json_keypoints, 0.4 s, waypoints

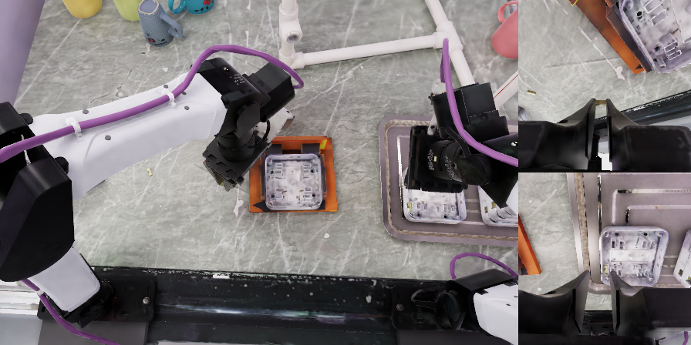R 214 -251 82, 39 -1 -92, -5 -100 -1, 30. L 208 83 74, 1 1 -100, -61 -79 -1, 16. Camera -2 7 706, 34 3 -94, 3 -100 -2
{"right": {"points": [166.8, -249.8, 192.9, 214.8, -226.1, 82.6, 212.4, -276.3, 82.2]}, "left": {"points": [206.6, 82.2, 194.4, 196.7, 69.2, 74.1, 218.6, 97.5, 74.6]}}

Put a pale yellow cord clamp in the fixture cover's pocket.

{"right": {"points": [166.7, -249.8, 192.9, 214.8, -226.1, 82.6, 212.3, -276.3, 82.2]}, "left": {"points": [203.5, -46.7, 199.1, 198.6, -61.9, 79.3, 199.7, -32.9, 79.1]}}
